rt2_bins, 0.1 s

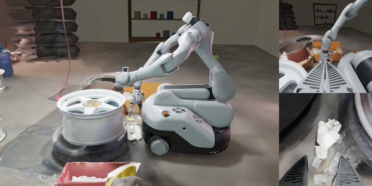R 430 -164 137, 3 27 -96, 94 33 12, 99. L 429 55 510, -2 -92 -38, -100 0 3, 0. Camera 109 1775 1073, 14 -93 -34, -99 -15 0

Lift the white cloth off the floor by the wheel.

0 128 128 123 128 125 129 41 128 128 128 128 128 128 255
